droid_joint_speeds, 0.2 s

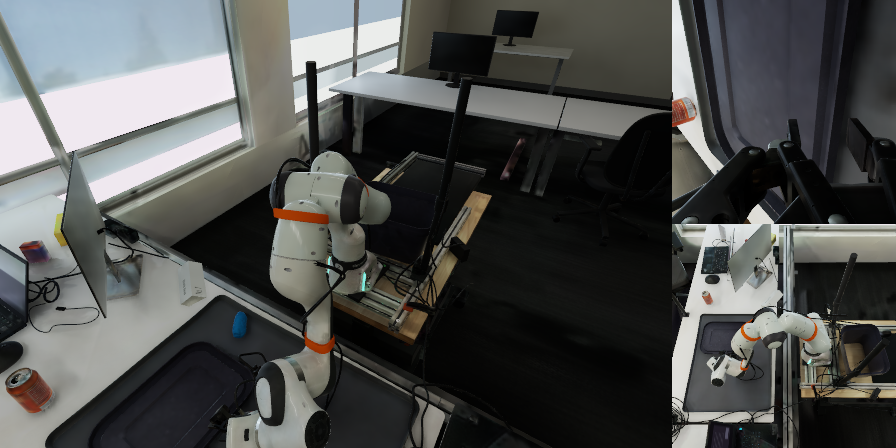R joints 19 42 3 -103 -63 116 58, -618 -51 53, -19 76 -62, 6 -63 -78, 40. Camera -782 -523 951, 66 48 -58, 59 -81 0

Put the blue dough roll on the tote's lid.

[-0.41, -0.63, 0.17, -0.53, 0.37, 0.58, -0.49, 0.50]
